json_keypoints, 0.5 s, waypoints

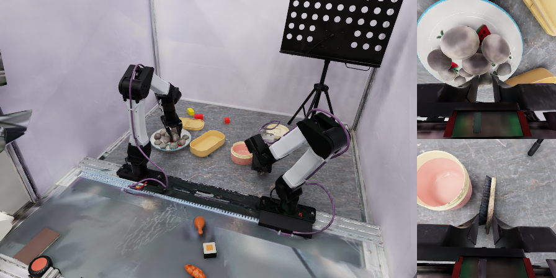R 208 -174 24, 82 3 -58, 5 -100 1, 32. L 286 271 40, 15 -1 -99, 64 -76 10, 33. Camera -778 -256 817, 79 26 -56, 32 -95 0
{"right": {"points": [110.7, -178.2, 93.7, 207.2, -148.1, 24.0, 209.8, -200.1, 24.5]}, "left": {"points": [268.8, 272.5, 158.7, 303.2, 250.9, 42.8, 269.3, 291.4, 37.3]}}

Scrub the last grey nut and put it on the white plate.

{"right": {"points": [110.1, -179.6, 97.2, 205.1, -142.5, 26.0, 208.9, -208.2, 27.1]}, "left": {"points": [265.0, 272.3, 160.4, 302.9, 244.6, 44.9, 259.3, 296.6, 38.2]}}
